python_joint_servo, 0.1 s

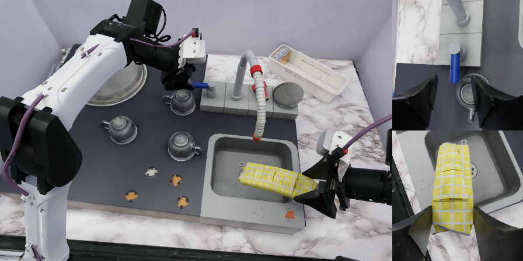R joints -12 54 47 -65 -53 -68, 187 -226 174, 34 75 -57, 90 -43 -2, 57. L joints -21 127 123 -48 45 62, 478 21 197, 14 -81 -57, -96 3 -27, 48. Camera 3 1 695, 52 1 -85, 1 -100 0
right.servo_j([-0.218, 0.951, 0.820, -1.132, -0.932, -1.178])
right.gripper.move(0.057)
left.servo_j([-0.362, 2.217, 2.140, -0.836, 0.791, 1.088])
left.gripper.move(0.048)

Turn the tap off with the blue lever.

right.servo_j([-0.391, 0.996, 0.870, -1.487, -0.955, -1.617])
right.gripper.move(0.016)
